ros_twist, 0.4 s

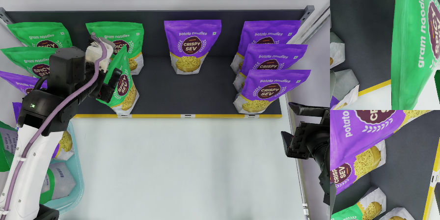R 352 -349 328, 69 -20 -69, -71 -2 -70, 84. L 475 193 320, 75 -11 -65, -36 -89 -27, 86. Camera 181 -22 902, 32 2 -95, 2 -100 -1

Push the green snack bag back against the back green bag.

right_twist: {linear: {x: 0.000, y: 0.000, z: 0.000}, angular: {x: 0.00, y: 0.00, z: 0.00}}
right_gripper: {position: 0.086}
left_twist: {linear: {x: -0.009, y: -0.052, z: -0.049}, angular: {x: 0.09, y: 0.25, z: 0.06}}
left_gripper: {position: 0.086}
